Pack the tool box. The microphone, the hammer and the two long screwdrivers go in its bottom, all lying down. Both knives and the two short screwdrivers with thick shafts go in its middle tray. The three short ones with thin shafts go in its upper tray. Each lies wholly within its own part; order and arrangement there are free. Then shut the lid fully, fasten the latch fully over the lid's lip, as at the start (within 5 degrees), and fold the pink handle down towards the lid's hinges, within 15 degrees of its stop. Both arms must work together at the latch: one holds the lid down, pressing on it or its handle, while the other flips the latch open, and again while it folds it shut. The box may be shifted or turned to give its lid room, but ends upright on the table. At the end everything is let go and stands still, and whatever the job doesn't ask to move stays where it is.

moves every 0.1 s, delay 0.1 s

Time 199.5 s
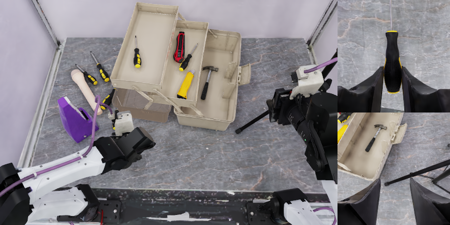C560 R569658355485534593599498516046 L461720345494577564599495515023

L488438489486514507490
L487438488486518506490
L487438485488521505490
L489438484491523503490
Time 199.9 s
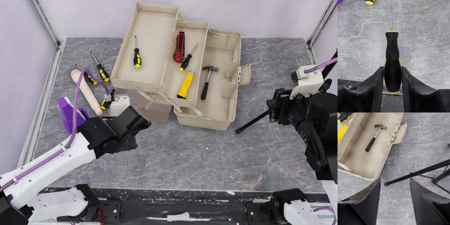C560 R569658355485534593599498516046 L460699345497582558600499508023

L492437485496525501490
L494437487500526500490
L500438496507525501490
L505438504512524501490
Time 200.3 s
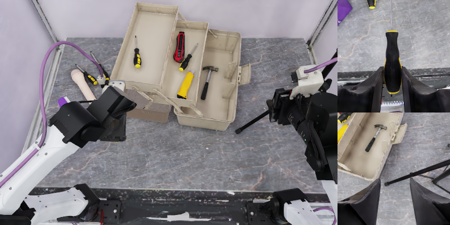C560 R569658355485534593599498516046 L458679343507582556599498489023

L512452518511519503490
L518464528509514505490
L522476534506510506490
L523481539505507504490
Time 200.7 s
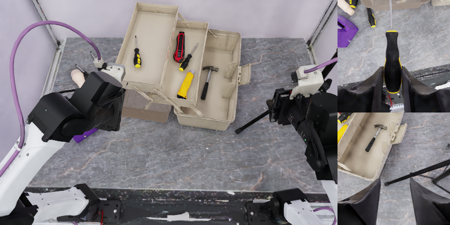C560 R569658355485534593599498516046 L461664347516576563597501475023

L521481543505504502490
L518476543507503498490
L519474546508503496490
L520478547508504495490
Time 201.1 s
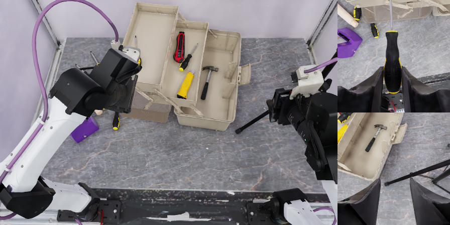C560 R569658355485534593599498516046 L466661358512577562596506474023

L520480547507505494490
L520482549507505493490
L519481551507505492490
L518482550508506492490
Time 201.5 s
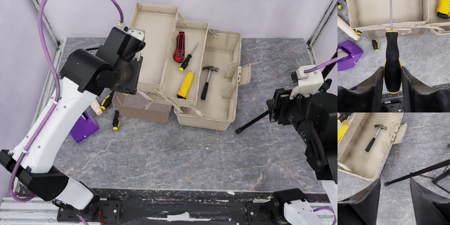C560 R569658355485534593599498516046 L469659371513576563597505475023

L517485552507506492490
L515488552507507492490
L514489551507507491490
L513497551506507491490
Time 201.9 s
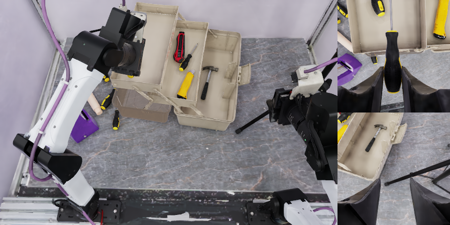C560 R569658355485534593599498516046 L472658384516575564597501475023

L514502549505507490490
L514504547505506490490
L516513539502506490490
L517520532500505490490
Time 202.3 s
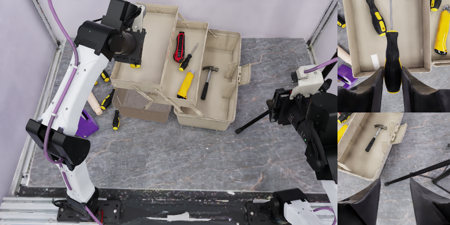C560 R569658355485534593599498516046 L472664396519577561597495475023

L517522526499505490490
L515527520499504491490
L513531516498504493490
L512523512500503494490
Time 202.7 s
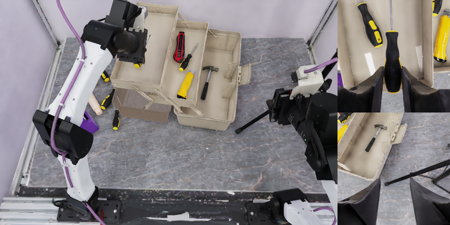C560 R569658355485534593599498516046 L474672401524579557596489474023

L512517512503503494490
L511513513505502494490
L510514511505502494490
L509503510506502494490
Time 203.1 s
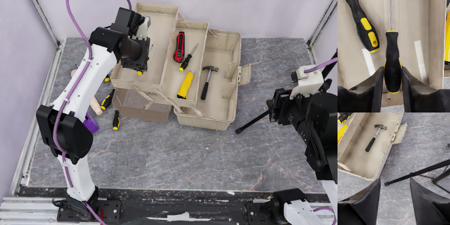C560 R569658355485534593599498516046 L475682401524582552596488474023

L508496510508502494490
L508492510508502494490
L506494507507502494490
L506495506507502494490
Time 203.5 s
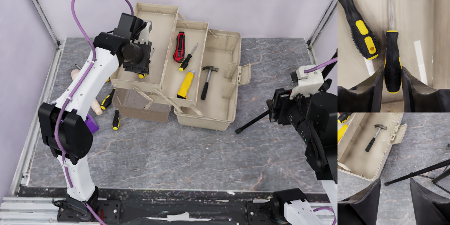C560 R569658355485534593599498516046 L476687402525581553596488474023

L505496504506502495490
L505497503506502495490
L505498503505502496490
L505496503504502496490
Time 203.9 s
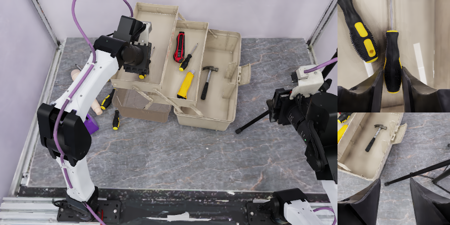C560 R569658355485534593599498516046 L476688403526580554596487474023

L505494503504502496490
L505494503503502496490
L505494503503502496490
L505494503503502496490
L504494502503502496490
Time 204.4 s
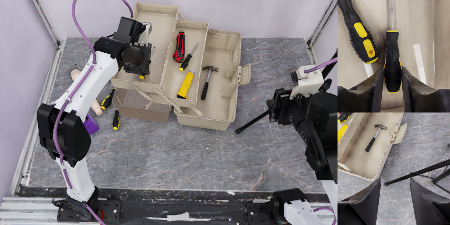C560 R569658355485534593599498516046 L477688403526579555596486474023

L504494502503502497490
L503494501503501498490
L502494501
L501495501
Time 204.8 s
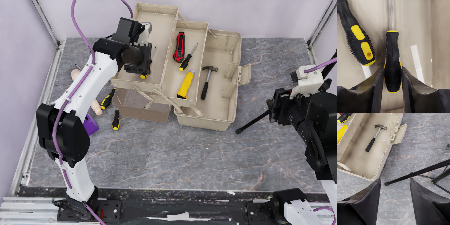C560 R569658355485534593599498516046 L478688404529578555595484473023

L500495500
L500496500
hold
hold
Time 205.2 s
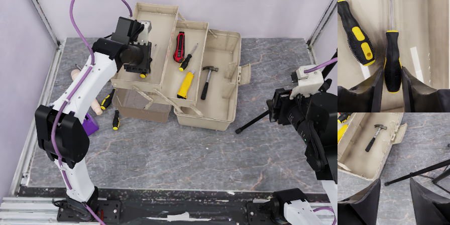C560 R569658355485534593599498516046 L478687404530577557595484472023

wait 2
L500501500500500501514
L500501500500500501511
L499501500500500501510
hold
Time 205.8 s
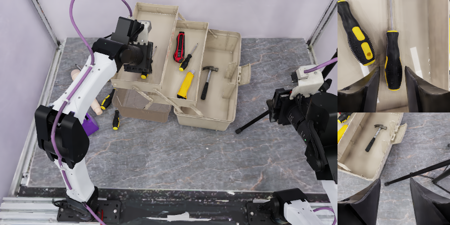C560 R569658355485534593599498516046 L478687404530577557595484472034

hold
hold
L500482500
L500463500
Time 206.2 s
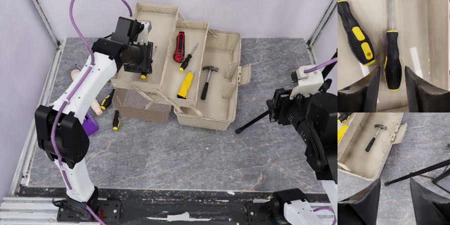C560 R569658355485534593599498516046 L478687404530577557595484472034

L496446497502496502500
L492444494504493505500
L482462481502486509500
L477473473501482511500
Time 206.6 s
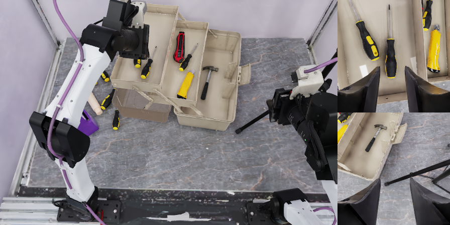C560 R569658355485534593599498516046 L477666405529570565595486474034

L471479467498481511500
L466473464498481510500
L465471466498482508500
L466482461495484507500
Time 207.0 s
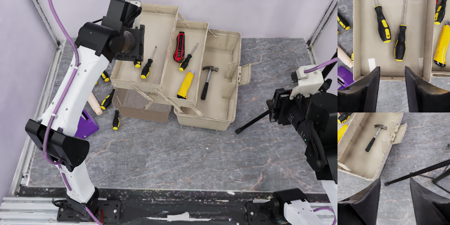C560 R569658355485534593599498516046 L470660398512572568599495487034

L468495456492486506500
L471504455491489506500
L474514456493490506500
L478524457496490506500
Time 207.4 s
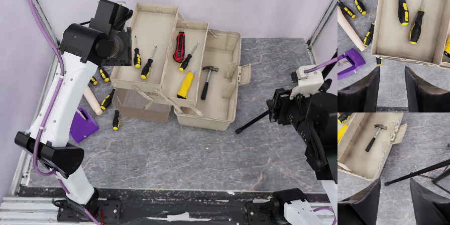C560 R569658355485534593599498516046 L461655387502574567600499499034

L483535464499491506500
L488536475505492505500
L493537488510492503500
L496539496513492503500
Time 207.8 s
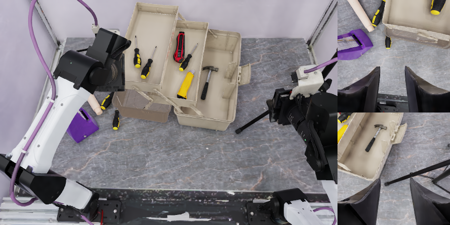C560 R569658355485534593599498516046 L454666372493576564600506503034

L499527504512493501500
L500527507513494501500
L500528509514494500500
L500531506511494501500
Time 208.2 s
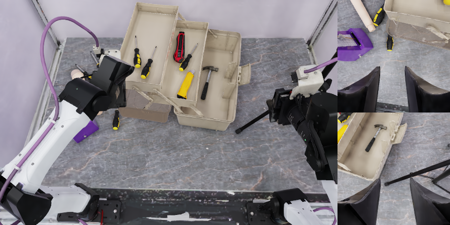C560 R569658355485534593599498516046 L453677370490570571600507507034

L499533505511495501500
L500533508512494500500
L498536507512495500500
L497538507511495499500
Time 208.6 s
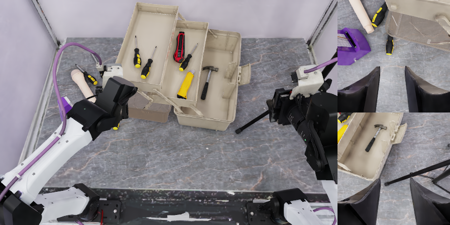C560 R569658355485534593599498516046 L452689368488564576599508509034

L496537509512496498500
L496536509511496498500
L493537509510498497500
L492533510509498497500
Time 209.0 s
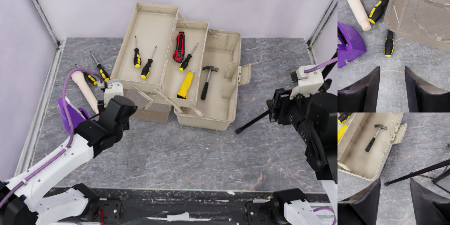C560 R569658355485534593599498516046 L450702368487559580599506512034

L491530510508500497500
L494521509507500497500
L496517508506502497500
L497514506505502498500
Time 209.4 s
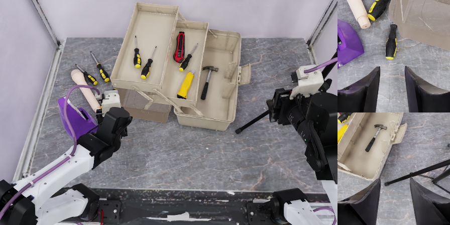C560 R569658355485534593599498516046 L447712369488554583599502513034

L496515504504502498500
L495515503502502499500
L496513503
L496511503
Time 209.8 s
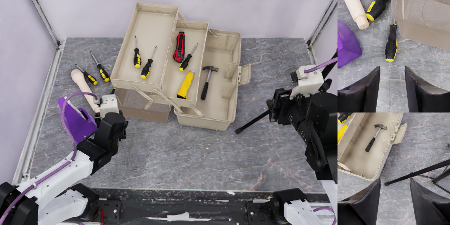C560 R569658355485534593599498516046 L446716369490551585599500512034

L497511502501502499500
L496513500
L495515499
L497511500
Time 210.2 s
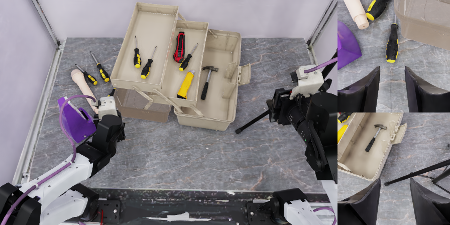C560 R569658355485534593599498516046 L445718369491550586599498511034

L499507501
L499505501
L499506500
L498507500
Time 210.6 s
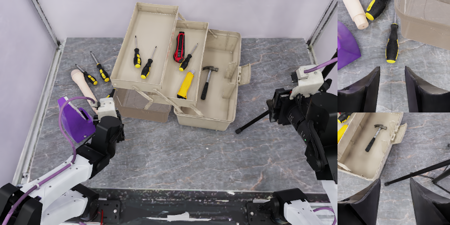C560 R569658355485534593599498516046 L445718370492549587599497510034

L498507500
L498507499
L498507499
L499505499
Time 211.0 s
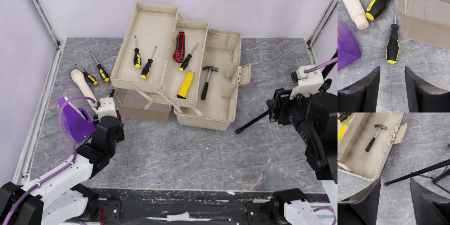C560 R569658355485534593599498516046 L445719370492550586599498510034

L499502500
hold
hold
hold
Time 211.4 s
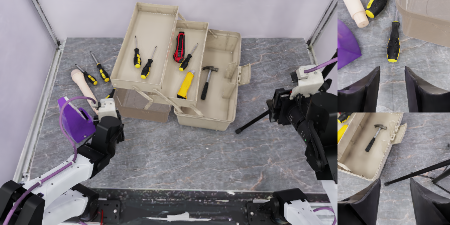C560 R569658355485534593599498516046 L444720370492551586599498510034

L499508506501506500505
L498517512501512500505
L498517511501512500500
L504515514502511499500
L511505517505510498500
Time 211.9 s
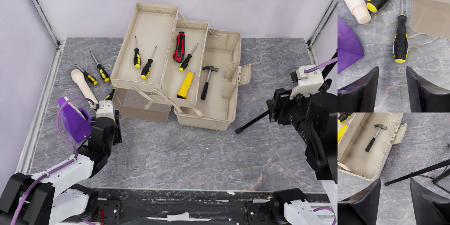C560 R569658355485534593599498516046 L441727371496554584600500505038

L510505519505507498500
L506503513504505498500
L505501512505503498500
L504499511505502498500
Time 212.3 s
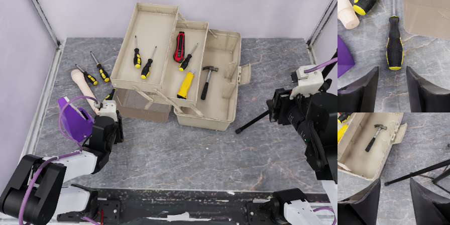C560 R569658355485534593599498516046 L443731374501553585600499499038

L504502510504501499500
L503503509503501499500
L502503509503501499500
L502502509503501499500
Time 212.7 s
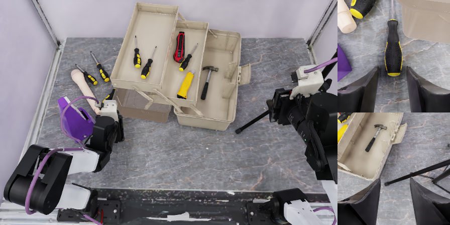C560 R569658355485534593599498516046 L444733376502552585600499499038

L502502508503500499500
L502499506
L502498504
L502498502
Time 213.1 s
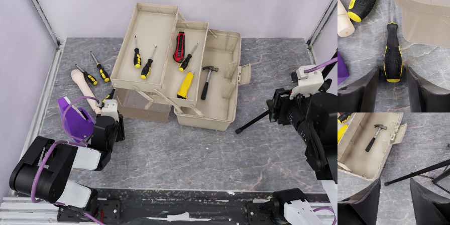C560 R569658355485534593599498516046 L444734378502551586600499499038

L502498501
L502499500
L502499500
L502499500
L502499500
hold
L501499500500501499462
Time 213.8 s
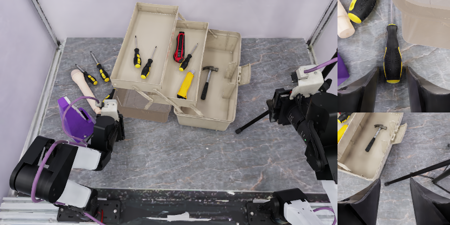C560 R569658355485534593599498516046 L444734378502550587600498499038

L501499500500500500462
L500500500500500500474
L501499500500500500479
L500500501500500500479
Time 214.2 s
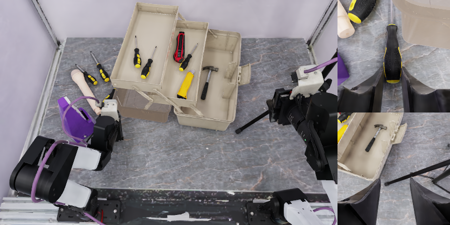C560 R569658355485534593599498516046 L444734378502550587600498499022

L500500500500500500479
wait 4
L500487493
L500474486
L500463480
L499460478498499500490
L494465484492493502490
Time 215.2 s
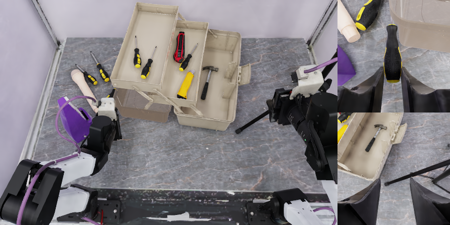C560 R569658355485534593599498516046 L444724376504545589600497497022

L492463494488488503490
L487452504487482505490
L483445507488478506490
L479439505491476507490
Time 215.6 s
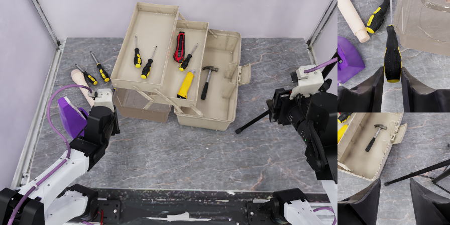C560 R569658355485534593599498516046 L444712374497553585600499504022

L476426508498474508490
L477423504503476508490
L476435496501478511490
L480446495504484511490
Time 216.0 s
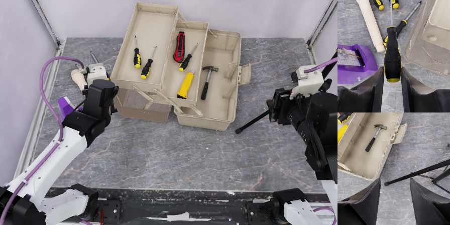C560 R569658355485534593599498516046 L440689379479551583597502523022

L484447499510489511490
L485452505515498508490
L485454509518505506490
L489444518521512505490
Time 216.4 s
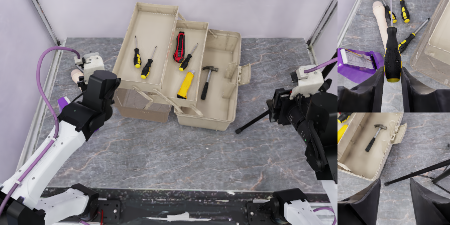C560 R569658355485534593599498516046 L437676380470543585595507529022

L495442525520516505490
L510452533514517505490
L524461538509516505490
L529464538507514503490
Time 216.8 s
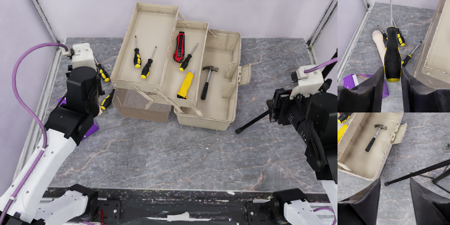C560 R569658355485534593599498516046 L436663385480529594598506520022

L533468538505511502490
L534473536504509500490
L535477534503508500490
L536484533502507499490
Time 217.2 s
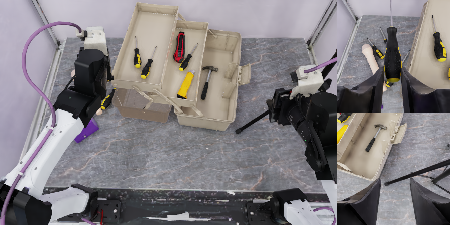C560 R569658355485534593599498516046 L445659396488528595599508510022

L536489532501505499490
L535489530501504499490
L536493531500504499490
L534496530499502499490
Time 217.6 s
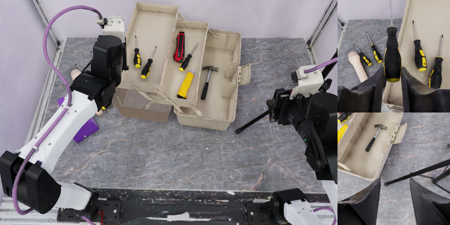C560 R569658355485534593599498516046 L457660405495531595600509502022

L531498529498501499490
L529504529495500499490
L526510529492500500490
L523512528491499500490
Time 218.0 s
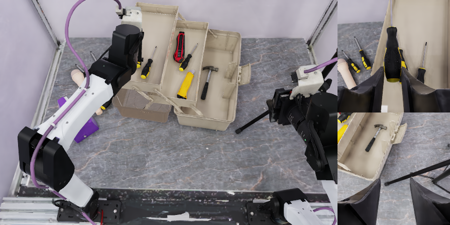C560 R569658355485534593599498516046 L467663414498535594599510498022

L517519528488499500490
L513525527486499501490
L508523522487499500490
L504525517490499500490
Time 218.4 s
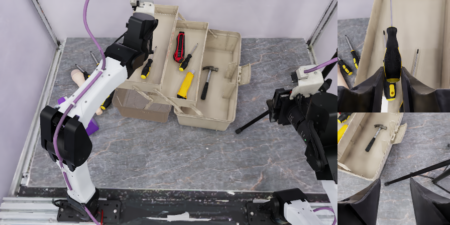C560 R569658355485534593599498516046 L474670424498545589599512497022

L499525514492499500490
L495521514496498499490
L495516516
L496512515
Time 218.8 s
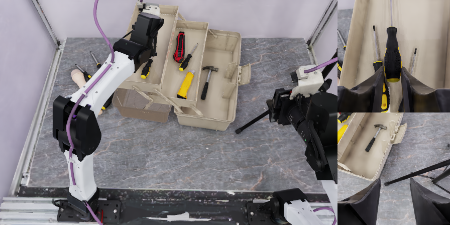C560 R569658355485534593599498516046 L475680427497553585599513495022

L498504513502498498490
L498505512503498498490
L498507512502498498490
L497509512
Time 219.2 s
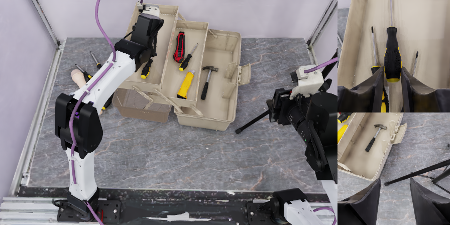C560 R569658355485534593599498516046 L475682429497553585599513495022

L496512511
L496514510
L496514510
L496514509
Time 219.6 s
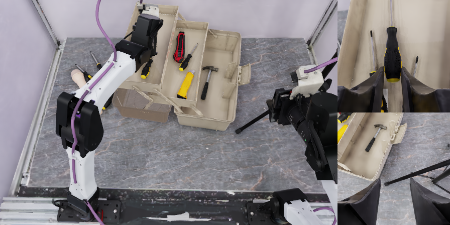C560 R569658355485534593599498516046 L476683431498551586599512496022

L496513507
L496512505
L495511503
L495511503
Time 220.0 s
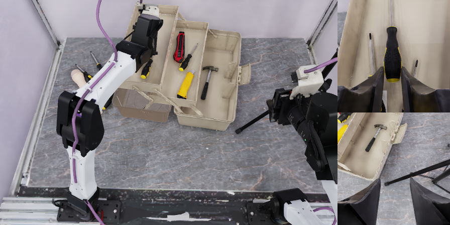C560 R569658355485534593599498516046 L476683432498550586599511496022

L496510502
L496509501
L497508500
L498506499
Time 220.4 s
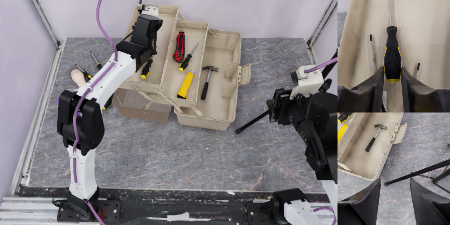C560 R569658355485534593599498516046 L475685433497550586599511497022

L498506498
L499505498
L499504498
L499504498
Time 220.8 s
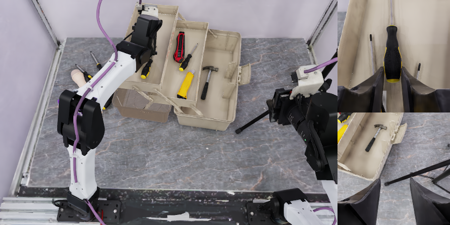C560 R569658355485534593599498516046 L475685434497551586599511497022

L499503498
L499503498
L499503498
L499503498
L499502498
L499502498
L499502498
L499502498
L499501498
L499501498
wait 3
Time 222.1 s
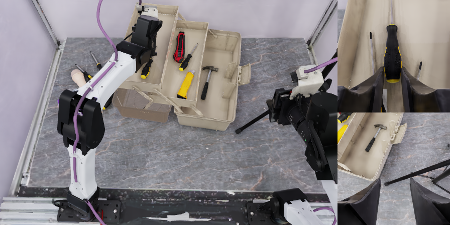C560 R569658355485534593599498516046 L474686433497552586599511497022

hold
L501498500
L501497501
L501498501501501500514
L501498501501501500511
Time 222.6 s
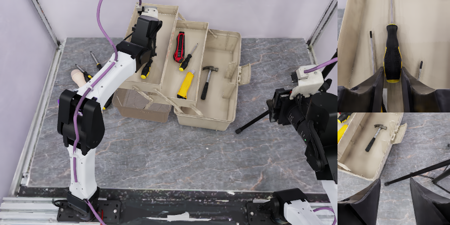C560 R569658355485534593599498516046 L474687433497552585599511497022

L501498500501501500511
L503497501
L503497501
L503497501
